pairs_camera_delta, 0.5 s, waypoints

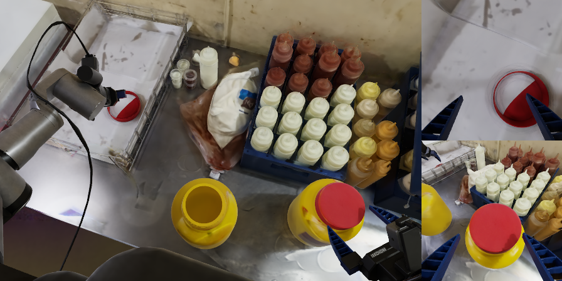R 299 171 651, -33 -45 83, 92 -37 17, 101. L -339 -131 985, -10 -9 99, 98 -16 8, 101. Camera 925, 0 -41 -91

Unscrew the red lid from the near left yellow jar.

R: position x=+10 y=+11 z=+1 rotation rx=-0.8 ry=+1.3 rz=+1.1 grip=+1 | L: position x=+0 y=+0 z=+0 grip=+1
